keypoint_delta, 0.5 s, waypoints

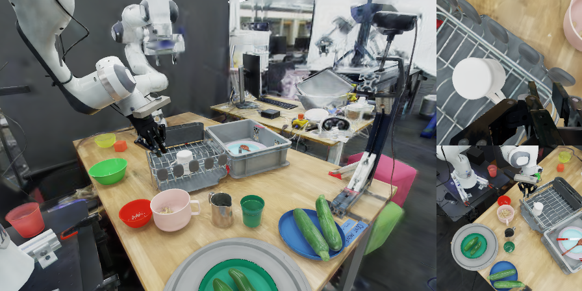R -229 348 706, 36 93 -7, -51 13 -85, 23. Camera 534, -2 43 90, 100 5 0

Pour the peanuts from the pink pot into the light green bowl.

R510491443475511478456509509
